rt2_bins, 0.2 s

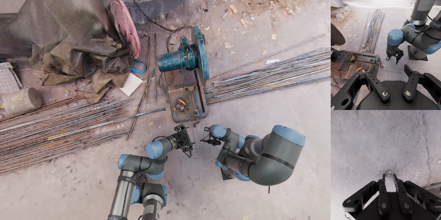R 262 -271 58, 5 -14 -99, 31 94 -12, 27. L 253 -66 367, 12 -70 -71, -98 -17 0, 87. Camera 252 84 1467, 15 -3 -99, -18 -98 0

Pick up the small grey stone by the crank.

0 128 128 126 128 128 128 176 128 128 128 128 128 128 0
